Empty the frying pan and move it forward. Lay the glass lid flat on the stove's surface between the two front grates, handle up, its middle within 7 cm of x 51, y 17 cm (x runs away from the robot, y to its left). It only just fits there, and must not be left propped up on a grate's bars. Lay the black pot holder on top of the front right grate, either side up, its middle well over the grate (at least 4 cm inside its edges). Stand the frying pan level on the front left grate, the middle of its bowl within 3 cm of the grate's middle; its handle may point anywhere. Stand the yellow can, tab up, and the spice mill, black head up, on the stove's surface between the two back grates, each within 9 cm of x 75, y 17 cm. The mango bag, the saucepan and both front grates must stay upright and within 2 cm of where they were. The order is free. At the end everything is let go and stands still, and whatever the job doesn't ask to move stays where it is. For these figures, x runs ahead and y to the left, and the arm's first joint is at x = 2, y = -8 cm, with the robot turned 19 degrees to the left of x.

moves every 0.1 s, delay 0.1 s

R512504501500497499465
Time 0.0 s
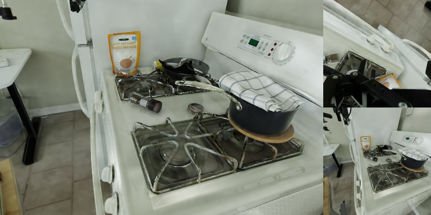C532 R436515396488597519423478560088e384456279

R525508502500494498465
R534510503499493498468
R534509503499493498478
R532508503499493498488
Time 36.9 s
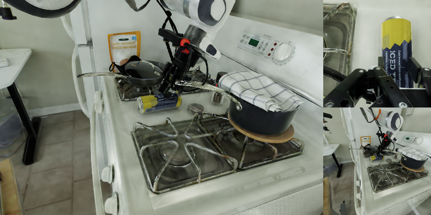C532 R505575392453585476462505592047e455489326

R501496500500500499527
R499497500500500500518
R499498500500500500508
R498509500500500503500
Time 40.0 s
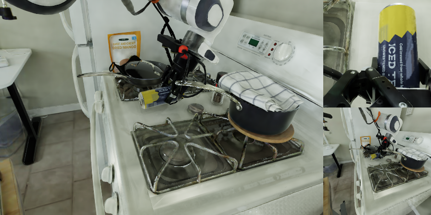C532 R505579392454586477462505592058e455489326

R499497501
R497494501
R497495500
R498497499
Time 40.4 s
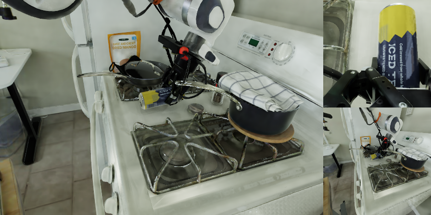C532 R505579392454586477462505593058e456490326

hold
hold
hold
hold
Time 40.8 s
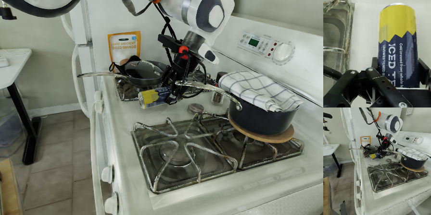C532 R504579392453585477463505593058e455489325

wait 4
R506496503501501493490
R511493506503502486490
R513489506504502482490
R512491504504503483490
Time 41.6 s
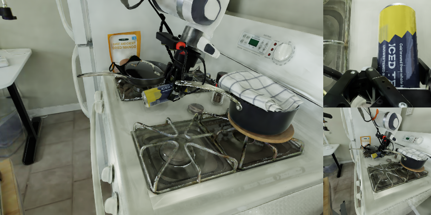C532 R508576395465592481466506594058e452484324

R515494504504503483490
R515493505504502483490
R514491506504502482490
R515491506504502482490
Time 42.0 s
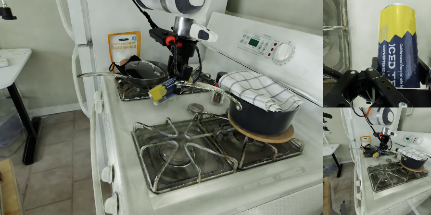C532 R514572397488599488472508596058e443474319

R515494505504502482490
R516494505504503482490
R516493505504503482490
R516493506504502482490
